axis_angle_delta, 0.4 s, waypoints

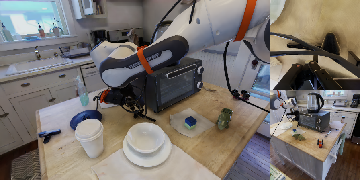R 709 156 29, -16 -38 -91, 96 16 -23, 56. Camera 300 484 418, 70 -54 -47, -64 -77 -5

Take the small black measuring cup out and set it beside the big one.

position: -0.4 -0.3 -0.1; rotation: -0.49 0.16 0.86 0.9
